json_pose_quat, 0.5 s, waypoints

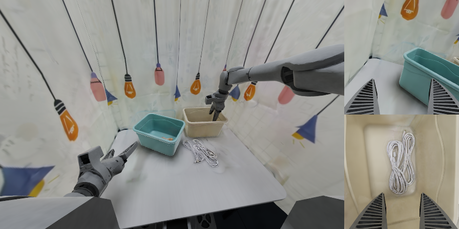R 547 -306 134, 22 -2 -98, 98 1 22, 81. L 213 265 172, 93 2 -37, 14 -94 30, 119. Base. Camera -120 26 591, 84 -1 -55, 0 -100 1
{"right": {"position": [0.547, -0.306, 0.134], "rotation": [0.082, 0.701, 0.705, 0.071], "gripper": 0.081}, "left": {"position": [0.213, 0.265, 0.172], "rotation": [0.086, 0.816, 0.142, 0.554], "gripper": 0.119}, "base": [0.000, 0.000, 0.000]}

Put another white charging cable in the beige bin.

{"right": {"position": [0.471, -0.288, 0.206], "rotation": [0.045, 0.797, 0.600, 0.052], "gripper": 0.082}, "left": {"position": [0.213, 0.265, 0.173]}}
